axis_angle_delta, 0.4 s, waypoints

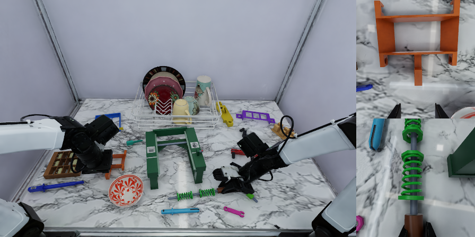R 180 -163 16, -10 64 -76, 99 15 1, 17. L 217 265 78, 26 2 -97, 7 -100 -1, 38. Camera -186 11 652, 77 -1 -64, 0 -100 2

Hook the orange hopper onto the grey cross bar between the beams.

right position: 2.4 -15.9 0.2; rotation: -0.80 0.02 -0.59 0.6; gripper: 0.0
left gripper: 3.7
